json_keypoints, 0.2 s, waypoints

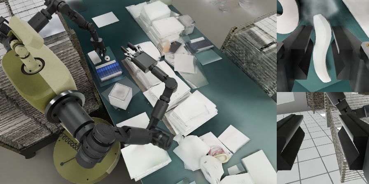R 459 -24 496, -1 100 4, -100 -1 7, 34. L 536 433 36, 15 8 -99, -59 80 -2, 19. Camera -12 -624 1235, 36 38 -85, 73 -69 0
{"right": {"points": [460.0, -144.3, 491.2, 486.2, -24.1, 494.0, 432.1, -24.7, 497.6]}, "left": {"points": [518.6, 423.3, 154.4, 524.7, 449.1, 35.7, 547.9, 417.7, 36.5]}}

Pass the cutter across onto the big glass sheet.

{"right": {"points": [459.3, -142.9, 489.1, 486.5, -22.7, 491.8, 429.6, -23.4, 495.4]}, "left": {"points": [520.0, 434.9, 141.5, 535.6, 458.0, 24.3, 546.5, 441.3, 24.2]}}
